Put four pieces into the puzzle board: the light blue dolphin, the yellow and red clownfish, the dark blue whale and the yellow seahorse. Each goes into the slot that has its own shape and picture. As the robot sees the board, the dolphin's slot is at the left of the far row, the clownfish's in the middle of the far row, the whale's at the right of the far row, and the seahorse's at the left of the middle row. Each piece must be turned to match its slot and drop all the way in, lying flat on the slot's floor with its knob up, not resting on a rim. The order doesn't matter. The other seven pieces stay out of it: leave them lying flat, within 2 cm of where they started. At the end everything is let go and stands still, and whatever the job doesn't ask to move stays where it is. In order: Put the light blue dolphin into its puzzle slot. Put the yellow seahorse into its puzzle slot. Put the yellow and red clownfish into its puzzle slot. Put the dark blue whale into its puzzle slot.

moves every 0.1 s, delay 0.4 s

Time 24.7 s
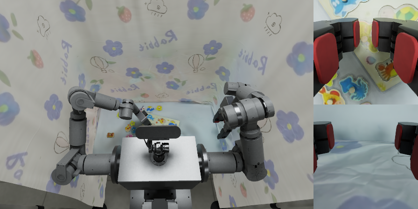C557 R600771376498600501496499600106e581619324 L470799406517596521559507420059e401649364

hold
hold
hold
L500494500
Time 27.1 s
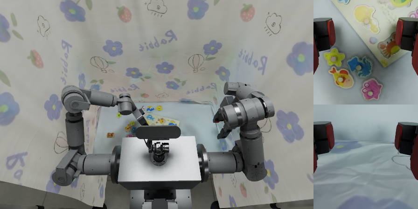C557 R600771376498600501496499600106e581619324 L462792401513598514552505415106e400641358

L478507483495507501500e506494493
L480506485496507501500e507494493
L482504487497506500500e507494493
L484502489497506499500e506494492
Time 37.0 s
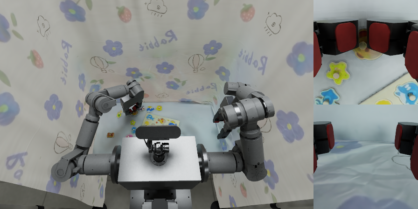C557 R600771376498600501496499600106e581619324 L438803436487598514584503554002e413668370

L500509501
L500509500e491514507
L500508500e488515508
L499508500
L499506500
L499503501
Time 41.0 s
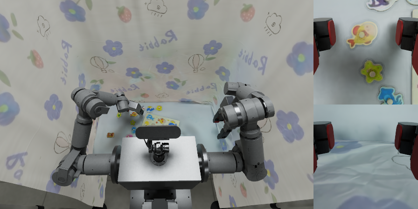C557 R600771376498600501496499600106e581619324 L442797431505594533593508463106e413641355

hold
L499506504
L499512507
L499514506e491513513
L500514504e488513514
L501512504500500500460
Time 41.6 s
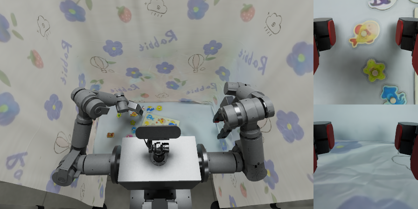C557 R600771376498600501496499600106e581619324 L442797431505594533592509462106e413641355

L501511503500500500460
L501510503500500500460
L500509503500500500460e486511511
L500507502500500500496e481510512
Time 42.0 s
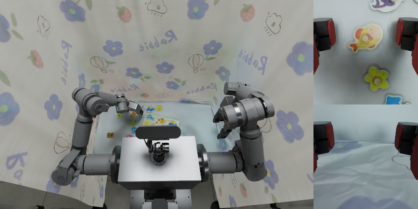C557 R600771376498600501496499600106e581619324 L442802434505594533592509462076e411645359

L499505502500500500474
L500506501
L500506502
L500504502e484510509
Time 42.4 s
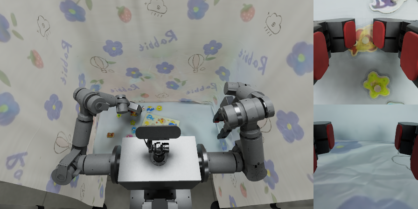C557 R600771376498600501496499600106e581619324 L442805435505594534592509462017e409649362

L500503501e480510510
L500499501
L499495500
L500486500
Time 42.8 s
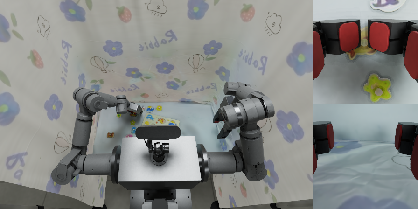C557 R600771376498600501496499600106e581619324 L442808436505594533592509462002e407651364

L500479500e481494499
L500477500e479494499
L499477501
L499487501
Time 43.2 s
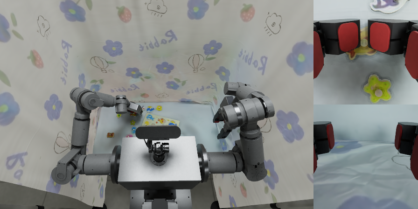C557 R600771376498600501496499600106e581619324 L442807436505594533592509462002e401653366

L500496500
hold
hold
hold
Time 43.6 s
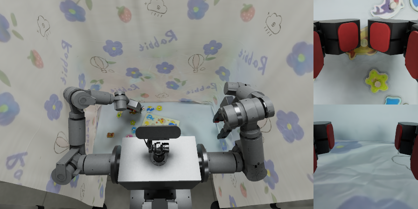C557 R600771376498600501496499600106e581619324 L442798436505594534592509462002e396650365

hold
L504500501500502500498e500502501
L518501502500506501498e506507504
L535502501499511501498e514513507
L551503497499516502498e521518509
L563505491498519502498e525524510
L571507483497521501498e528528509
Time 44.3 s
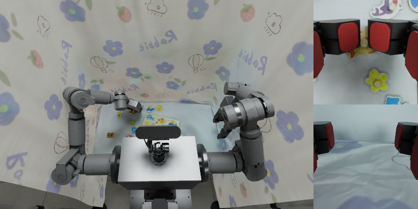C557 R600771376498600501496499600106e581619324 L443797436505594534591509460002e396651365

L574507475496521499498e529529507
L571508467495521499498e529529505
L565506463494519499498e528528503
L554506463494516498498e523525501
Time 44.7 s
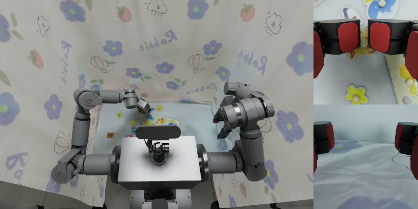C557 R600771376498600501496499600106e581619324 L466798435511595530579510439002e405658368

L541504469495512498498e517519500
L524502480497508499498e510511500
L508502492499503500498e504504500
L501501498
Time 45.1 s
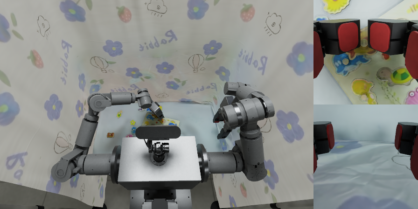C557 R600771376498600501496499600106e581619324 L495800423520596519558504419002e416669371

hold
hold
hold
L500503500
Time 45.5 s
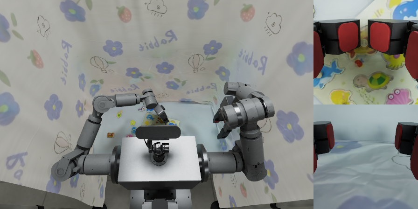C557 R600771376498600501496499600106e581619324 L504801415523596513550500413002e420674371

L500505500
L500508500
L500511500
L500507500
L500502500
hold
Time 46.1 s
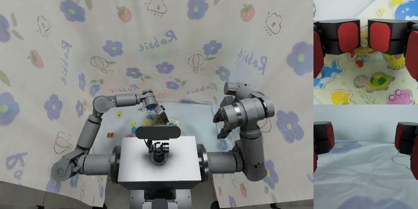C557 R600771376498600501496499600106e581619324 L503803416523596513550500414002e420675371

hold
L501502500
L502503500501501500498
L502503500
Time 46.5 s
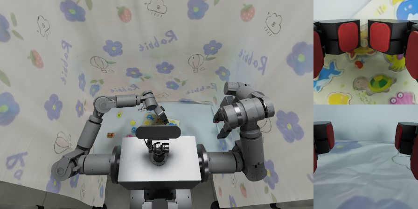C557 R600771376498600501496499600106e581619324 L503805415522597513550500414002e420676371

L501503500
L500503500
L500502501
hold
L500500502
L501500502
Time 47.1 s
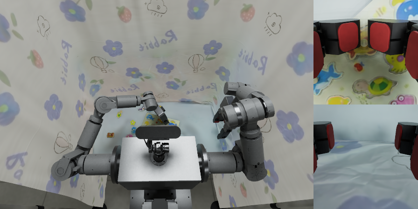C557 R600771376498600501496499600106e581619324 L504806416523596514550501413002e421677371

L502501501
L501501501
L500501501501500500498
L499501501503500499498
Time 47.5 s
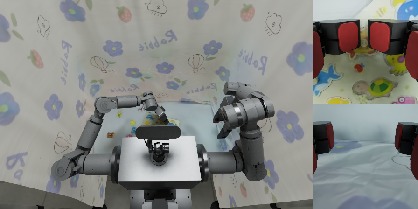C557 R600771376498600501496499600106e581619324 L504807416523596514550501413002e421677371

L500501500505500498498
L500500501505500498498
L499500501505500498498
L500499501503500499498
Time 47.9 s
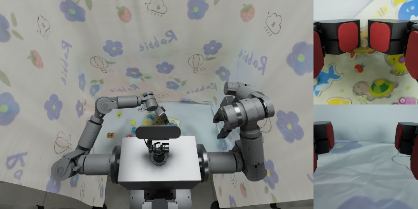C557 R600771376498600501496499600106e581619324 L505807417523596515550502413002e421677371

hold
hold
hold
hold
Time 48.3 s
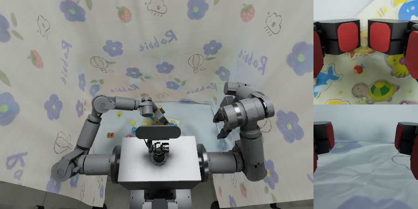C557 R600771376498600501496499600106e581619324 L505807417525594522550506414002e419672370

L500497500
L500493500
L499485501500500500540
L499479501500500500540
L500478501500500500540
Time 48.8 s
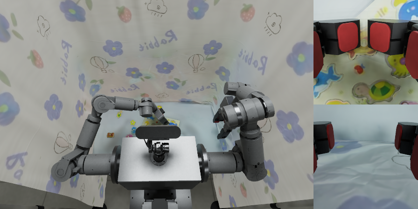C557 R600771376498600501496499600106e581619324 L504807417525594522550507414002e419671370

L500479500500500500540
L500481500500500500540
L499483501500500500531
L499491500500500500523
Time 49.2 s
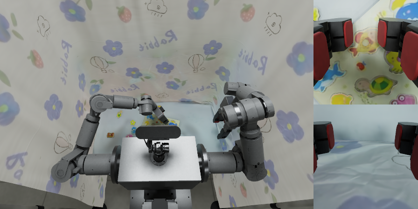C557 R600771376498600501496499600106e581619324 L504801417525594522550507414043e418668370

L500497501500500500510
hold
hold
hold
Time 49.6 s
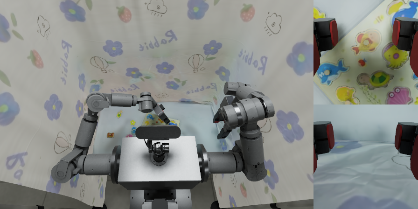C557 R600771376498600501496499600106e581619324 L504794417525594522550507414102e416665369

hold
L498501503e498499500
L493502513502499499500e495496500
L487504524504498498500e491491499
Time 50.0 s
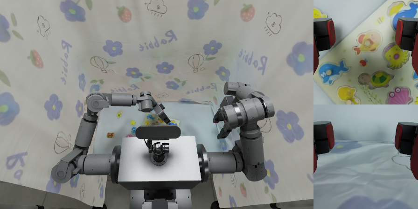C557 R600771376498600501496499600106e581619324 L504793417525594522550507414106e416664369

L480504531506497497500e488487498
L473504535506496496500e485484497
L468503535506496495500e484483496
L464502532505496495500e484483495
L463501525503497495500e485484494
